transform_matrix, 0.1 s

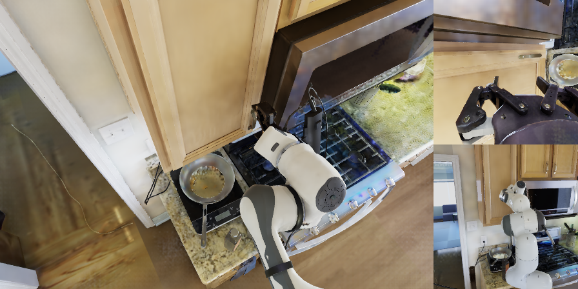R 674 -24 741, 88 4 -48, -48 -2 -88, 87. Camera 259 224 1419, 47 -15 -87, -29 -96 1
matrix: 0.043 -0.475 0.879 0.674 -0.999 -0.021 0.037 -0.024 0.001 -0.880 -0.476 0.741; gripper: 0.087

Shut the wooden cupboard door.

done
